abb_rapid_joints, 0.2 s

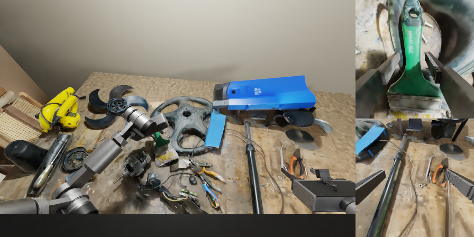R joints 64 -69 -68 -138 28 65 2, 395 -411 173, 77 -3 -63, -2 -100 2, 92. L joints -115 -109 125 -71 7 78 -60, 643 106 48, 40 -16 -90, 30 -91 30, 40. Torso joints 577. Base. Camera 144 1 731, 66 1 -75, 0 -100 -1
T_ROB_R: MoveAbsJ [64.0,-69.3,-67.9,-137.8,27.6,64.7,2.1], vmax, fine, tool0;
T_ROB_R: g_MoveTo 92.0;
T_ROB_L: MoveAbsJ [-115.3,-109.1,125.2,-70.5,7.1,77.5,-60.4], vmax, fine, tool0;
T_ROB_L: g_MoveTo 40.5;
Set_torso [576.9];
Set_base [0.0,0.0,0.0];

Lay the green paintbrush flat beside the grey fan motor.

T_ROB_L: MoveAbsJ [-115.4,-109.1,125.1,-70.4,7.1,77.4,-60.4], vmax, fine, tool0;
T_ROB_L: g_MoveTo 0.0;
